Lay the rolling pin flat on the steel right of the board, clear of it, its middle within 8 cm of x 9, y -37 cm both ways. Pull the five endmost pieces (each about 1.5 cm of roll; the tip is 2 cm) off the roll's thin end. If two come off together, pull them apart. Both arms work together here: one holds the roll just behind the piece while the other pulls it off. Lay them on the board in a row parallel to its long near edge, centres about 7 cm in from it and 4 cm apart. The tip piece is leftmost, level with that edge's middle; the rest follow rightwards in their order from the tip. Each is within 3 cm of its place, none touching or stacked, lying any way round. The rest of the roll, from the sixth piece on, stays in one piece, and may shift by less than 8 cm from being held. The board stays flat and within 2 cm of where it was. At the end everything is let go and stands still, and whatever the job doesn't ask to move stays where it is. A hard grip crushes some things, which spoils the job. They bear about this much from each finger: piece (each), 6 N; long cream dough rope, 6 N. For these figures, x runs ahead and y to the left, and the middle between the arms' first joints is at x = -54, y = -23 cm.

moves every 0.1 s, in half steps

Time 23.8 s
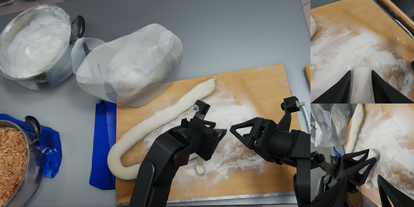C563 R506664296426552542548585480049e555657202 L497679304562565544572475436034e429665216

L500506500
L500506500
L500502500
L502496500
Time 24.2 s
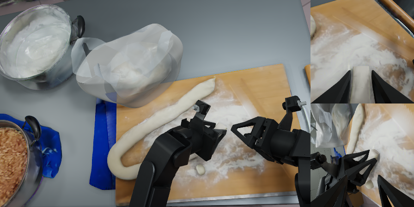C563 R506663296426552543548585480049e556657202 L496680304561566543572475436034e429665217

L500496498509502510509
L497496495518504523509
L498498490521504526505
L494494491522504526500
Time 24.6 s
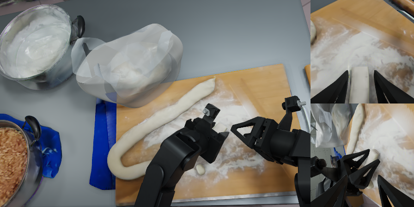C563 R506663296426552543548585480049e556657202 L497680304551570549574494433042e429665217

Re515494501 L489504490513504513500
Re515494501 L488512493
R504502499 L486514495
L489510496
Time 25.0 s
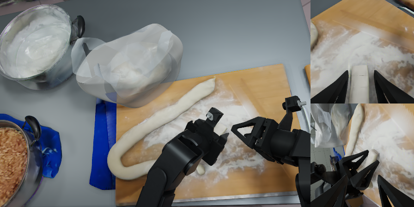C563 R507664296426552543549585480049e558656202 L497680303550570552573499432042e428665217

R494498499 L491508496
R496500499 L491508496
L491508496
L491508496
L495504497
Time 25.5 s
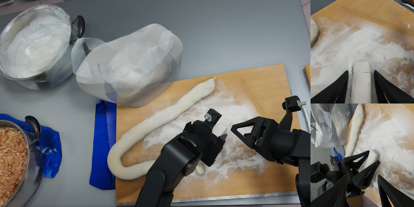C563 R506663296426552543548585480049e558656202 L495681303549570552573499432042e427665216

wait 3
R498502500 L499500494
R496504501 L496500491500504500500
R495506503 L496498493
R493512504 L496494499
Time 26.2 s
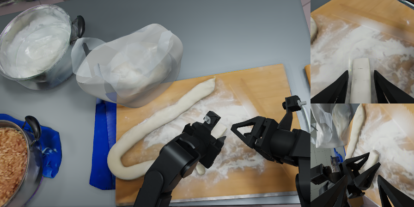C563 R506663296426552544548585481049e558656202 L495682302549570551572500431042e426665215

R491514504 L500494500500500500482
R487516505 L502496500500500500482
R485514506 L504494499501500498485
R485514506498502500500 L504494499501502498494
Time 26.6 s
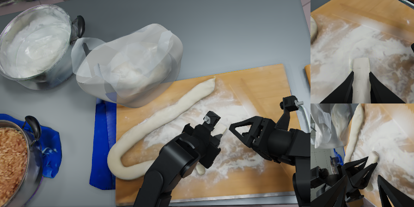C563 R505665297426551544548585480049e557656203 L495682302549571551572500431021e426665215

R487514507 L502496500
R486514503e503494505
R488518503e506494507 L500492500
R495518505 L500488500503500497500
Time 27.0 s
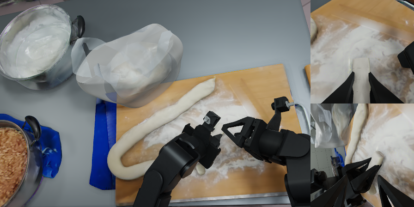C563 R501666297425550544547586481049e556656203 L495681302550570551572500430020e426665215

R506518509 L502480501504500493500
R502516510 L500480500502500489500
R498514509 L499476502496500482500
R498514509 L495474503493500477500
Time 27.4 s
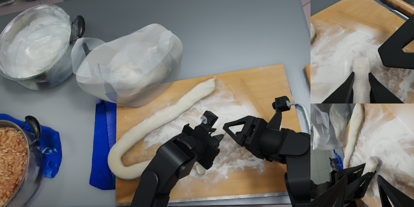C563 R502668299426551544548586480049e556656204 L496678300557566549570491429020e425666215

R496512507 L491476506491500478500
R493510506 L491480504489500478500
R491508504 L491488506490500484500
R493506504 L492496508491500488500
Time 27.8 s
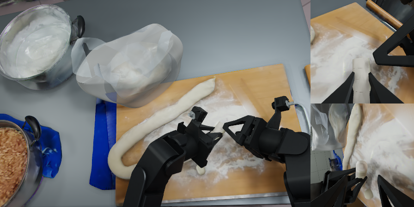C563 R502669299426551544548586480049e556655204 L496673300567560543566476429020e425666214

R493506504e508492506 L494502510494500493500
R495504503e508492506 L492506510
R502506501 L492506510
R511510504 L492504510
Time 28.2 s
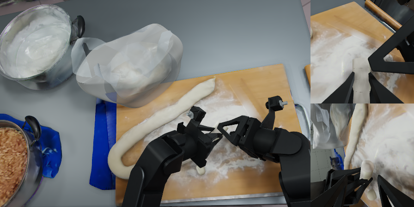C563 R499668299425550543547586481049e556655205 L496674299569560542566474429020e425666214

R511510504 L492504508
R509508504 L492504508
R507504503 L494502508
R505500503 L496500507
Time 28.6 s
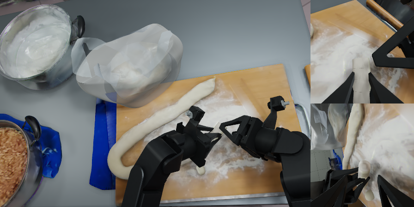C563 R500669299426551543548586480049e556655205 L495675300568560542566474430020e425666214

L499498504
L499496504
L501494504
L501496504
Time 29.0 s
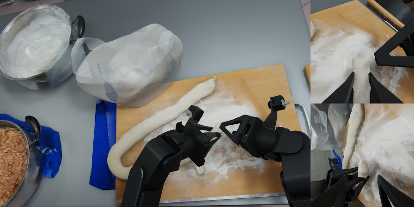C563 R500669300426552544548585480049e556654205 L495675300568560542566474430020e425666214

L502496501
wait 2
R492508508495498515500
R483516516491494531500
R476526520491496521500
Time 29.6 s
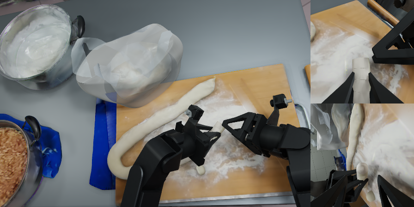C563 R501671302421545541539589479049e556654206 L495675300568560542566474430019e425666214

R460526522494498508500
R457510516
R465506510
R478502501
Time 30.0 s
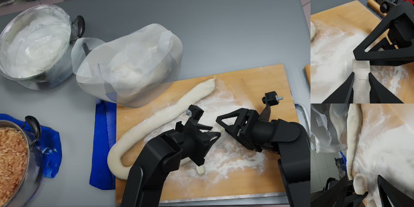C563 R497674305420543541537590477049e553652210 L495675300568560542566474430019e425666214

R481502498e501496506
R481496498e501496504
R487498497
R494498499
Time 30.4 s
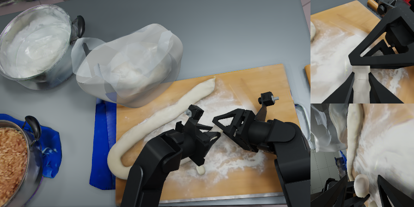C563 R495674305419543540537590478049e552651210 L495675300568560542566474430019e425666214

R493498497
R493500497
R494498499
R496498499
hold
R498498500497500497468
R498496500496500493468
R496492501501500494475
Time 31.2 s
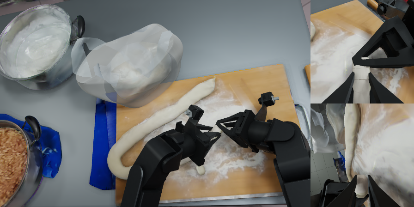C563 R495674305420546539539589475015e553651211 L495675300568561542566474430019e425666214

R496492501501500498494
R498496499
hold
hold
R498496499
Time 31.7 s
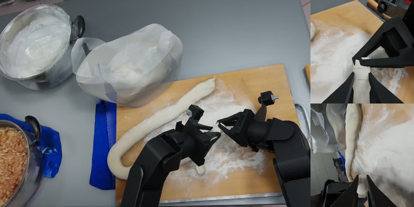C563 R495674305421546539540588475012e553651211 L495675300568560542566474430019e425666215

hold
R498498500
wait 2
R498500500504496493500
R498498500511490487500
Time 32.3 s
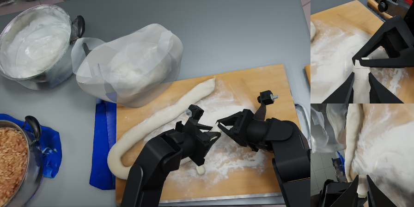C563 R495674305421548540543588479012e553650211 L495675301568561542566474430019e425666215

R498498500522484478500
R500498500528480473500
R500498500533476467500
R500500500536472463500
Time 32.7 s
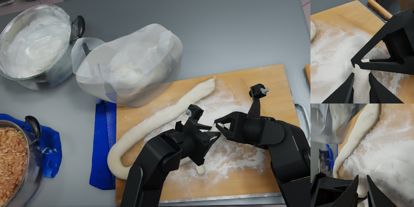C563 R494672305425554539561579507012e556647213 L494675301568561542567474430019e425666215

R500502500536472461500
R502502501536474461500
R504504501535476465500
R509506502531476468500
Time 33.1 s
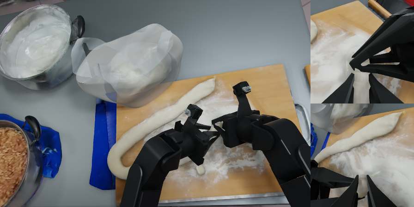C563 R493671306433561542574554540012e560643216 L494675301568560542567474430019e425666214

R518506506516488480500
R523504511503498493500
R537500510491506504500
R556498509484512510500
